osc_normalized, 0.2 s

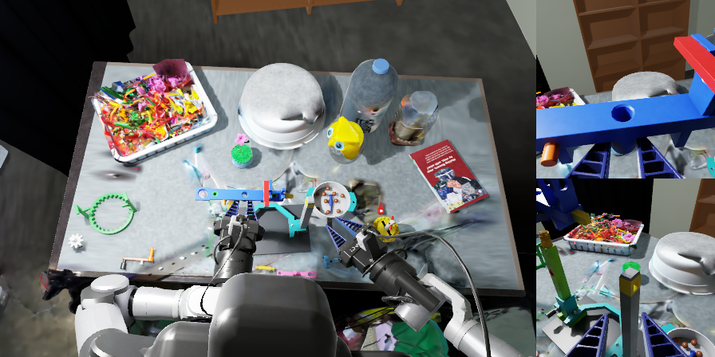R 380 -183 289, 69 69 -22, 70 -71 1, 31. L 421 51 326, 99 -6 -8, -7 -99 -11, 24. Camera 39 -12 1326, 40 0 -91, 5 -100 2

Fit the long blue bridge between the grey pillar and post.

[0.000, 0.000, 0.000, 0.000, 0.000, 0.000, 0.42, -0.016, -0.053, -0.032, 0.029, 0.040, 0.015, 0.80]
